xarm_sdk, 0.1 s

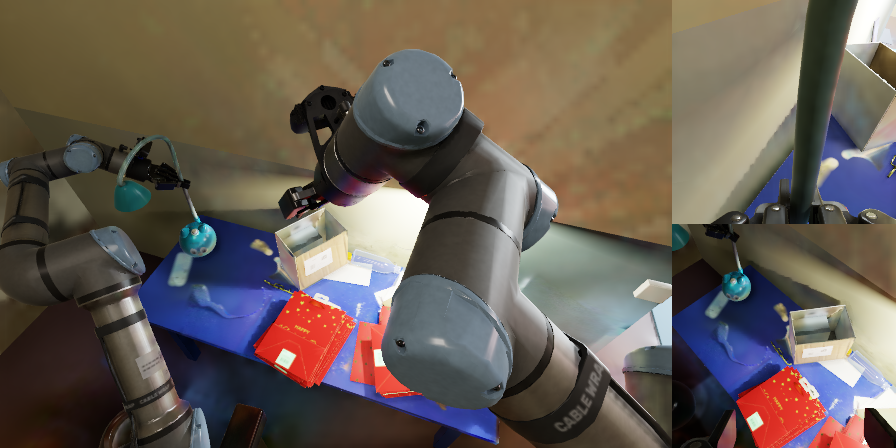R 382 98 647, 45 33 -83, 60 -80 0, 87. L 790 641 262, 25 -79 -56, -91 -38 13, 14. Camera -20 13 1039, 67 11 -73, 16 -99 0
right.set_servo_cartesian([381.5, 98.2, 647.4, 179.8, -33.9, 37.1])
right.set_gripper_position(843)
left.set_servo_cartesian([789.8, 640.8, 261.9, 167.1, -54.9, -56.7])
left.set_gripper_position(140)

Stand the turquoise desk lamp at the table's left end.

right.set_servo_cartesian([381.6, 98.4, 647.2, 179.7, -33.9, 37.1])
right.set_gripper_position(845)
left.set_servo_cartesian([789.7, 639.8, 259.2, 167.3, -54.9, -56.8])
left.set_gripper_position(1)
